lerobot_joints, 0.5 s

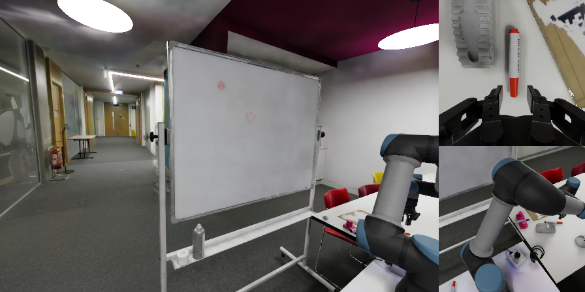R joints -263 -57 94 -127 -90 221, 210 -624 99, 0 0 -100, 83 -56 0, 34. Camera -96 881 654, 86 -49 -13, -49 -87 3
{"j1.pos": -263.2, "j2.pos": -57.4, "j3.pos": 94.0, "j4.pos": -126.6, "j5.pos": -89.9, "j6.pos": 220.6, "grip.pos": 40}

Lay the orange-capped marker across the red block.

{"j1.pos": -263.3, "j2.pos": -50.7, "j3.pos": 96.4, "j4.pos": -135.6, "j5.pos": -89.9, "j6.pos": 220.2, "grip.pos": 40}
